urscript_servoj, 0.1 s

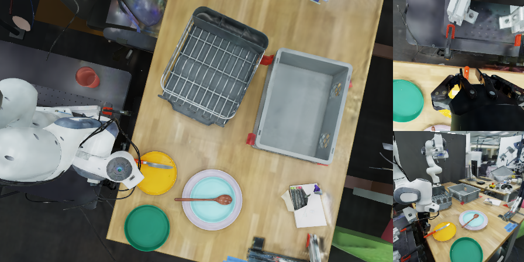R joints -2 5 -8 -169 -7 162 -11, 252 -50 66, -23 -1 -97, -10 99 1, 44. Camera 523 59 1207, -1 6 -100, 97 24 0
servoj([-0.0425, 0.0884, -0.1339, -2.9528, -0.1162, 2.8223, -0.1924])
rq_move(128)

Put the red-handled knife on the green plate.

servoj([-0.0383, 0.1021, -0.1385, -2.9465, -0.1291, 2.8494, -0.1727])
rq_move(127)
